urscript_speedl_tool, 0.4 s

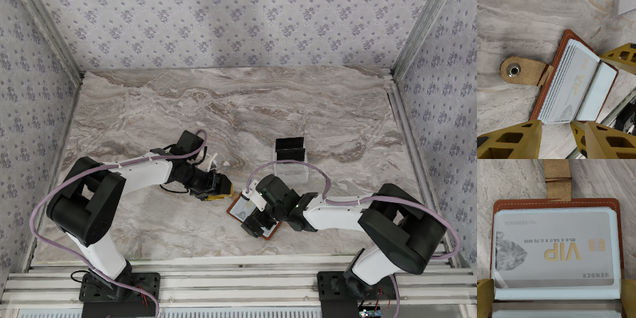R 47 952 374, -43 84 34, 60 -1 80, 91. L -45 912 406, 69 71 -9, 71 -70 -7, 29. Camera 970, -1 87 50, 100 1 0

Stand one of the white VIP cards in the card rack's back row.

speedl(in_tool([-0.001, 0.000, -0.001, 0.00, 0.00, 0.00]), a=5) # right
rq_move(5) # right
speedl(in_tool([0.000, 0.000, 0.000, 0.00, 0.00, 0.00]), a=5) # left
rq_move(178) # left
